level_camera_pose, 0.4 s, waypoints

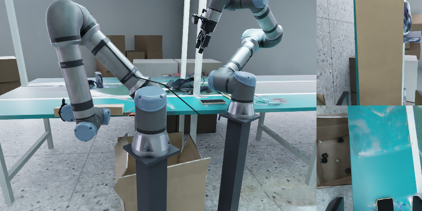R 220 85 1220, -28 93 22, -2 -24 97, 87. L -384 407 1128, -7 31 95, -3 -95 31, 84. Camera 432, 0 31 95, 100 -1 0
R555521555472593522498476597087 L404602532493531595497405531084

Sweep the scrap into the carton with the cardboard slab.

R555521555471593522498477597088 L405597525493531595497405531083
